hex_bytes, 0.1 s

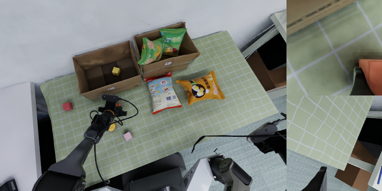R 468 508 24, 36 71 60, 43 -70 58, 100. L -149 749 134, 7 90 43, 99 1 -16, 33. Camera 763, 0 97 26, 100 0 0

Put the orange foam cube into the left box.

80080080080080080000785380074B8067F380FBA4
